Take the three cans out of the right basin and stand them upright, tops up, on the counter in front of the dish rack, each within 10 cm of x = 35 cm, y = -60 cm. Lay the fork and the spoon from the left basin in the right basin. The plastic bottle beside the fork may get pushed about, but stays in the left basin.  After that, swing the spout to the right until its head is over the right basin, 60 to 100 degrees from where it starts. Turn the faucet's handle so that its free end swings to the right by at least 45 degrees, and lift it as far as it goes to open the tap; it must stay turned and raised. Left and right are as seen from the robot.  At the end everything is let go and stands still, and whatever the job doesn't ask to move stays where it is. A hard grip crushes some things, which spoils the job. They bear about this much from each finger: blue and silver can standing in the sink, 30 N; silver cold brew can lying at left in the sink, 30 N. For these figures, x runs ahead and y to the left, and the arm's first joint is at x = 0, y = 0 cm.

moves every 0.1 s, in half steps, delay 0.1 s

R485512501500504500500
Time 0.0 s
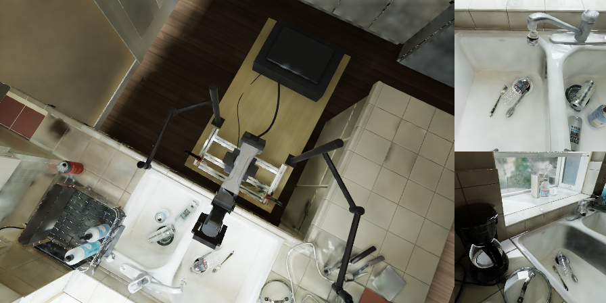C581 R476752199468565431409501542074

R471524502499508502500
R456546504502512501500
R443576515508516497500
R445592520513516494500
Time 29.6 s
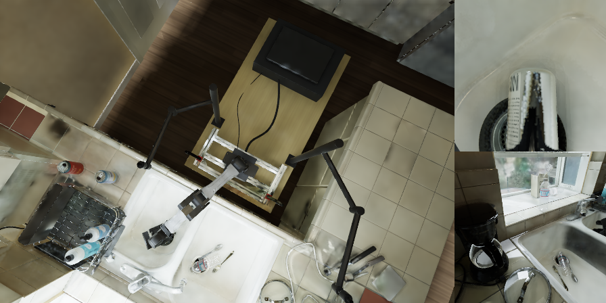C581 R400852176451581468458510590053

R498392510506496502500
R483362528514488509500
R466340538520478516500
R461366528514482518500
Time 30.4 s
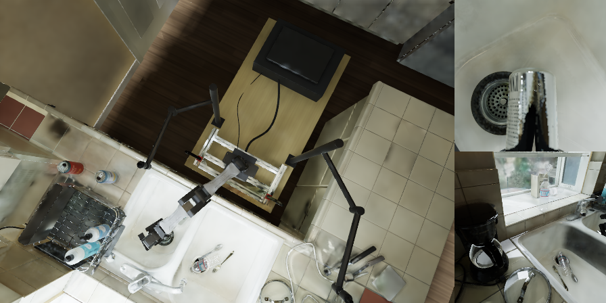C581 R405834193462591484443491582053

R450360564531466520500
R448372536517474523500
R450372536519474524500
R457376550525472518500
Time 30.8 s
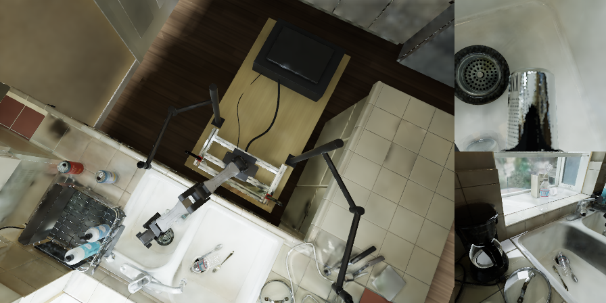C581 R402824202462592493433478571053

R462374567535468515500
R450368571534468517500
R444362573535468520500
R443356570535466520500
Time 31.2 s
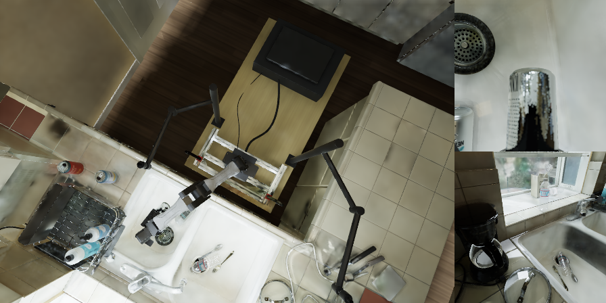C581 R401816212465593505423468556053

R445354571538466519500
R445354571539464517500
R446354574539466517500
R447354576539466515500
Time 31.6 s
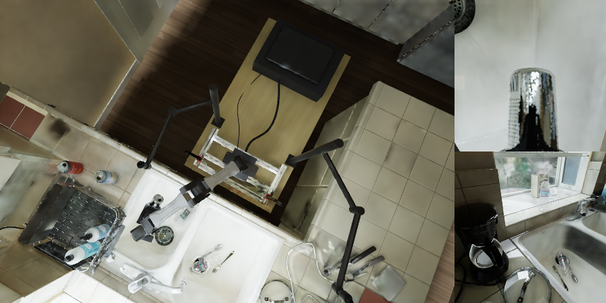C581 R396802225463591519415458531054

R451354578539466515500
R454358577539466515500
R459360574540466513500
R467372575543468512500
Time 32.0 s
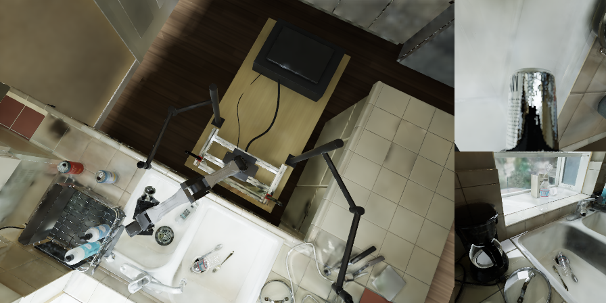C581 R390789236457585530412453508054

R475390578546470509500
R479414582548470503500
R479434582551472500500
R473450582553472495500
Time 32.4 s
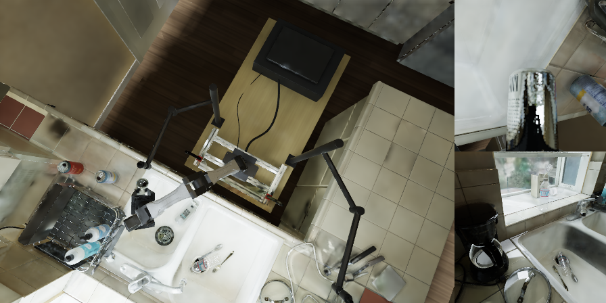C581 R387781247451578540413453485054

R468456580554474493500
R453452574551476489500
R441446572549478489500
R445448554539482493500
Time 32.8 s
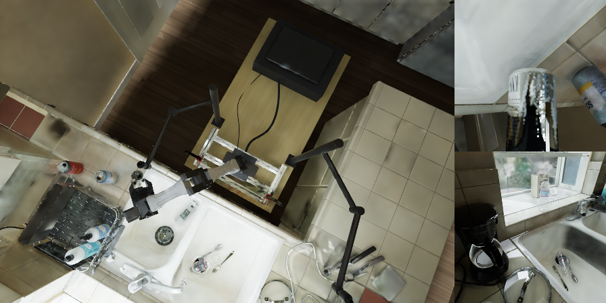C581 R381779258451570552413466464054

R435458546534486494500
R430470544532486489500
R422474547533486487500
R427486562532488482500
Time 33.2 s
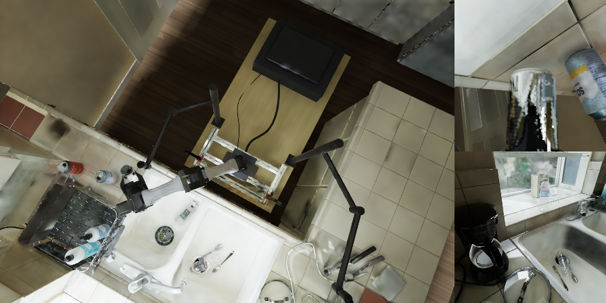C581 R370774264449564558415474454054

R433496569532490482500
R443502564529492481500
R458504548523494483500
R469512531517494489500
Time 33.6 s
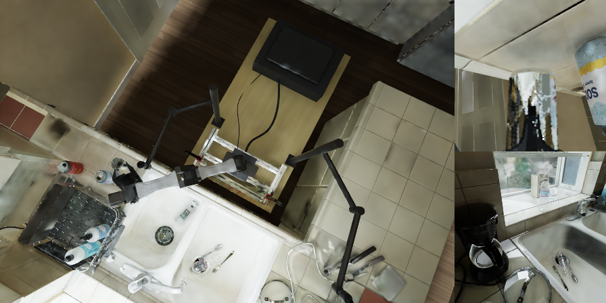C581 R361776275453560564415488449054

R477516521513494494500
R481518516510496495500
R490528520512498492500
R493524519509500493500
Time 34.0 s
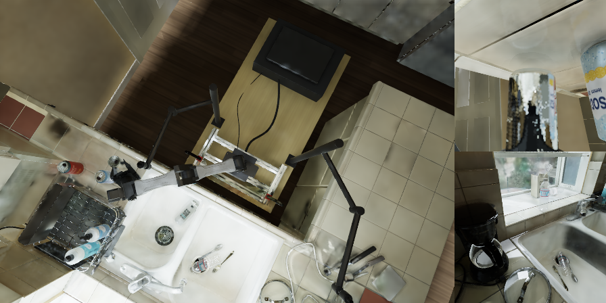C581 R358778276452559565416490446054

R496526516508500495500
R498526512506500496500
R500528511507500494500
R501516509
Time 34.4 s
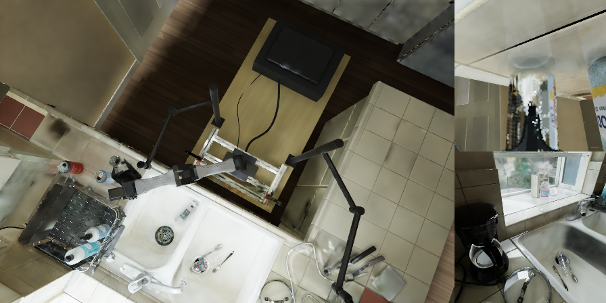C581 R358783277453559566416493446054

R498512510
R500510511
R501506509
R502506507
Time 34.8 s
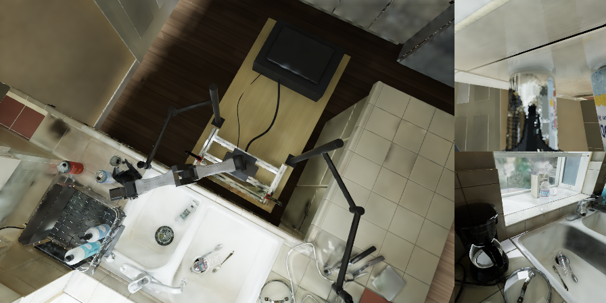C581 R358783278453557567416493446054

R500506506
R500506506
R500506506
R500506506
R500506506
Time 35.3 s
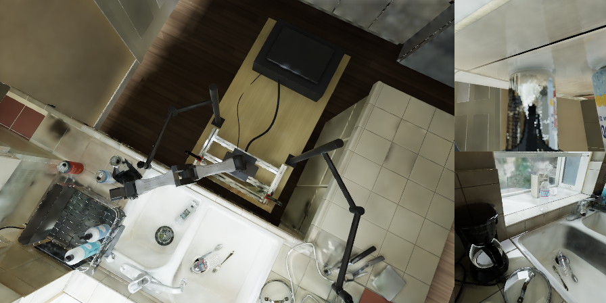C581 R357784278453557567416494446054

R500506504
R500506504
R501506503
R500504500
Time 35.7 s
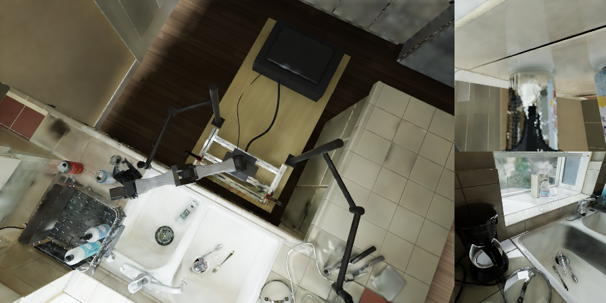C581 R357784278453556568416495446054

R500504500
R500504500
R500504500496500499521
R501504498496500499521
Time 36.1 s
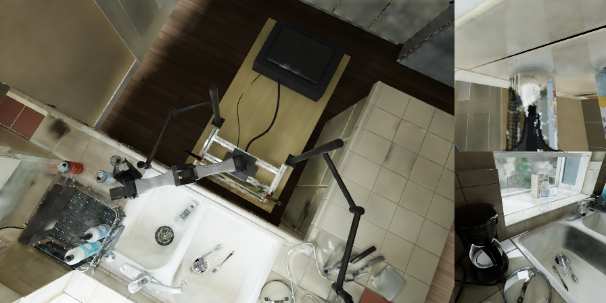C581 R358784278453557567416495446061

R500500500499500502513
R497490497502502505500
R500488494
R498484495502502505500
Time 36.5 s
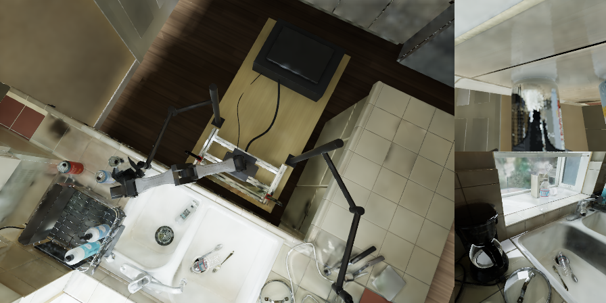C581 R358786279455559566416496446074

R496484494502502507500
R497486497502502507500
hold
hold
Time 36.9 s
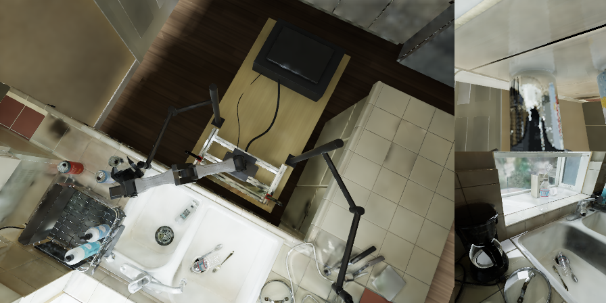C581 R358784279454558567416494447074

hold
hold
R501504498
R501504498
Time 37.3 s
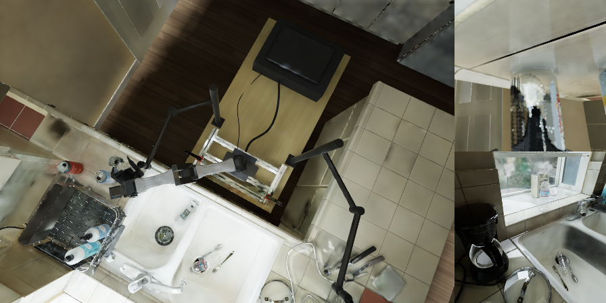C581 R357783280454557567415494447074

R501506498
R503508499
R503506499
R503506499
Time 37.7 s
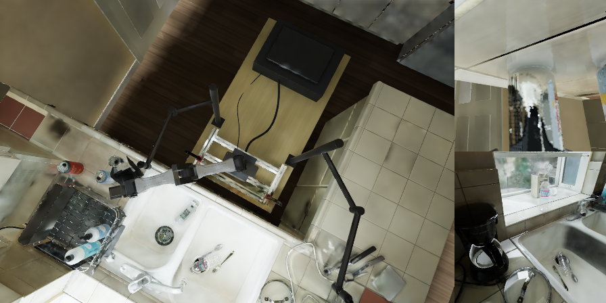C581 R357784280453557567415493447074

R502504501
hold
hold
R498492499
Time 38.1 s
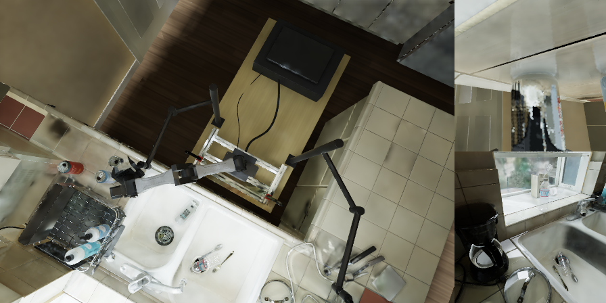C581 R358785280454558568415495447074

R498492499
R498492499
R498492499
R498492499
R498492499
R498494499
R498492499
R498492499
R498494499
R498494499
R502490484500498500500
R503488469500496500500
R513476454
R524472447
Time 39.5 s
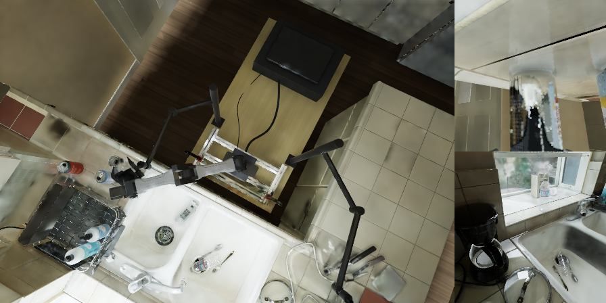C581 R358783277453558567416495446074

R531466447
R530454454500500506500
R536446456491504512500
R546444458487508512500
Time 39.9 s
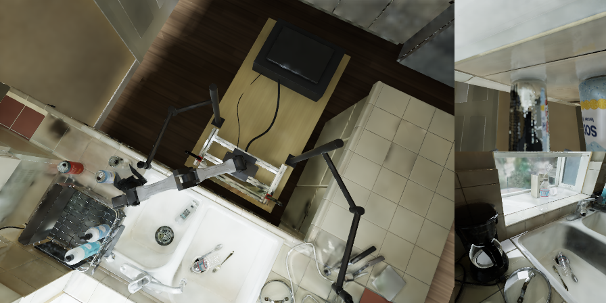C581 R362783268454559566417498444074

R559462458474514512500
R561482457463518514500
R565508458455524513500
R571528461450526507500
